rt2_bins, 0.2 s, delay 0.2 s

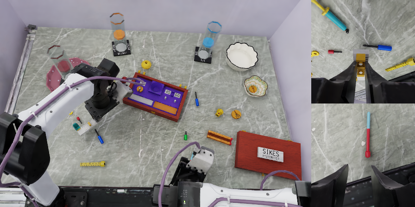R 95 -126 69, 61 -18 -77, -33 -94 -4, 36. L 286 189 81, 0 0 -100, -74 -67 0, 13. Camera 11 12 851, 40 -4 -92, 1 -100 5

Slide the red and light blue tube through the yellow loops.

0 128 128 128 128 128 129 152 128 128 128 128 128 128 255
